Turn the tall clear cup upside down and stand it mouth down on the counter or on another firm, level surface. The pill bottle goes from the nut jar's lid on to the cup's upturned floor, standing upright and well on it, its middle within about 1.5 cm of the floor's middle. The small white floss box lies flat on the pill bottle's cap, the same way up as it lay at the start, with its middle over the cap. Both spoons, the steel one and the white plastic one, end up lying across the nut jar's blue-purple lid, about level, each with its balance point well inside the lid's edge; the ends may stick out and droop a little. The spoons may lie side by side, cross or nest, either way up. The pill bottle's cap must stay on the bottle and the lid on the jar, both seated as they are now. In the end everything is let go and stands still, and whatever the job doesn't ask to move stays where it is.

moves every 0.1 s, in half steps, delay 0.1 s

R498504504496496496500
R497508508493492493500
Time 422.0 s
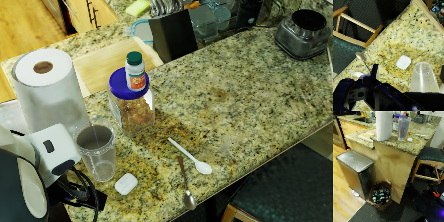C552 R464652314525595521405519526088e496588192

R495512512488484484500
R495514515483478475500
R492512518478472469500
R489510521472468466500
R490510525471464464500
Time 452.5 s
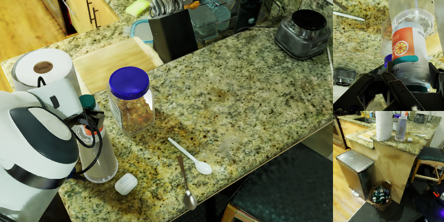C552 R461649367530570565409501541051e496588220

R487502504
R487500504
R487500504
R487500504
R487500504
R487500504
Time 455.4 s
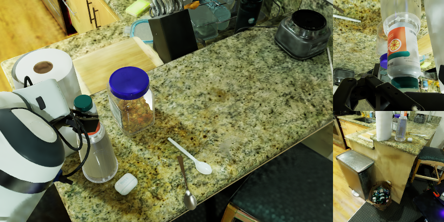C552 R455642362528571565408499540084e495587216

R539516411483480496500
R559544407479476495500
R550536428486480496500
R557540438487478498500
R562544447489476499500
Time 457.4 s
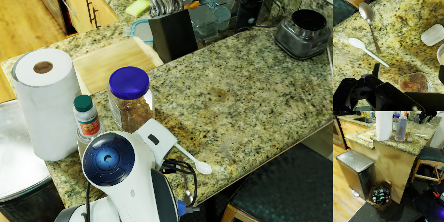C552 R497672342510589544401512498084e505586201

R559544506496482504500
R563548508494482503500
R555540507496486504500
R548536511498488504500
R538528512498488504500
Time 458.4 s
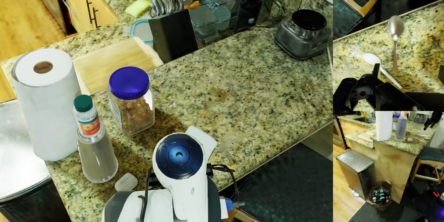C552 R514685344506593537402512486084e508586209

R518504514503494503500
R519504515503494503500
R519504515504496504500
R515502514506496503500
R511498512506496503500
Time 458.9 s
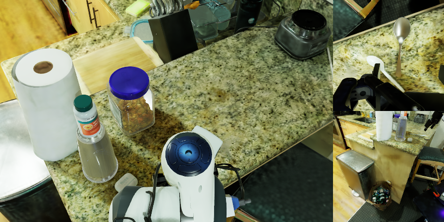C552 R517688344505593536402511484084e508586211

R507496510506496503500
R505494509506498503500
R505492509506498503500
R505492509506498503500
R505494506
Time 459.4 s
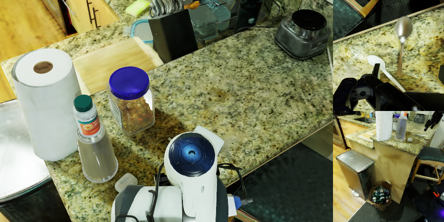C552 R517687345504593537402511484084e508586212

R503496503
hold
hold
hold
hold
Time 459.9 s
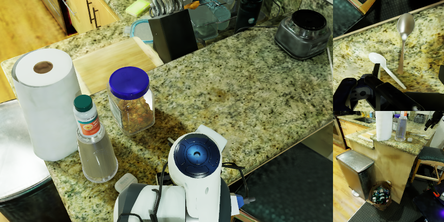C552 R517687346503592538402510483084e508587212

hold
hold
R502528509500500500460
R502556520500500500460
R503576527500498500460
R504584529499498499466
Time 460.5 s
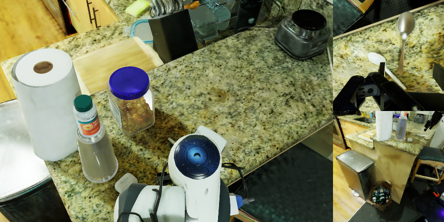C552 R517691348503592539402510483061e508587215

R503578527499498499476
R503564524499500499487
R503548521
R502534520
R503524519
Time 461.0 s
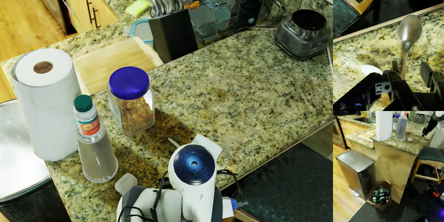C552 R518703351503592538402510483038e506588225

R502520517
R502520517
R502520517
R502522517
R501518516
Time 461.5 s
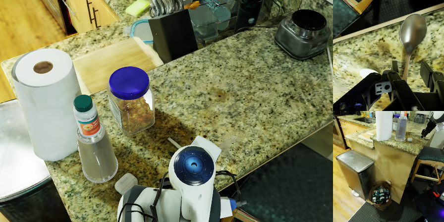C552 R518706352503592538402510483038e506589228

R499512511
R498506510
R500502508
R498502507
R498502507
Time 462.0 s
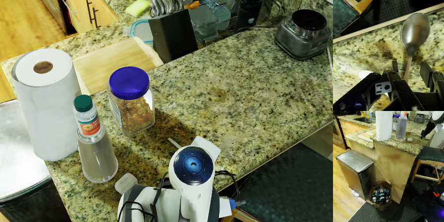C552 R518707353503592538402510483038e505590230

R500502506
R498502504
hold
hold
hold
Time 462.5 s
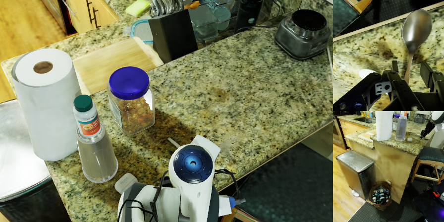C552 R518708354503592538402511483038e505590231

hold
hold
R499500499500500500462
R500500497500500500462
R500500497500500500465
R500500497500500500476
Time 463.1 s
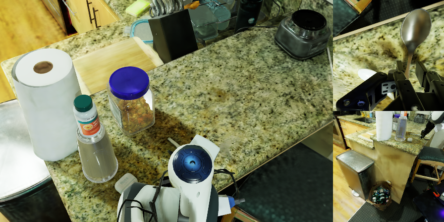C552 R518708354503592538402511482014e505590231

R502500496500500500486
R502500496500500500495
R502500496
R502500496
R503488497
R501478499
R503448503500498500496
R501420507499494501496
R498386518497488500496
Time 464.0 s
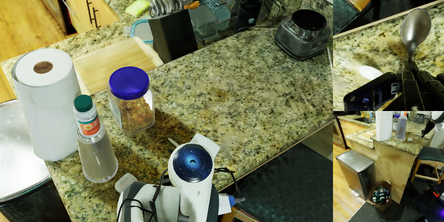C552 R518704355503592539402511482005e505590229

R494362529497484500496
R487352542497482500496
R480352550497482500496
R471364561496482498496
R465374572494482500496
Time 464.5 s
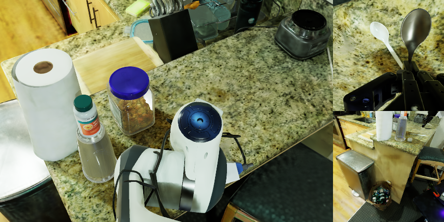C552 R515678363499592540405511472005e506588225

R456386583494482500496
R448396595494482500496
R448422598496484498496
R447442596494486497496
R447456591494488497496
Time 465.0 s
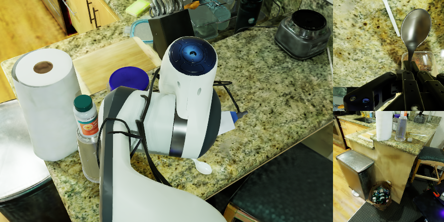C552 R506658376494591540408511462005e504590231

R464474568493492498496
R461480567494492500496
R455482570496490498496
R445478576496490498496
R456484561496492498496
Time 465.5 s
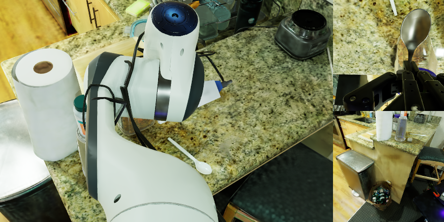C552 R497653388492592539411511457005e501595242

R450492564496492498496
R447498567496490498496
R437500573496490498496
R452500560497492497496
R447508561497492497496
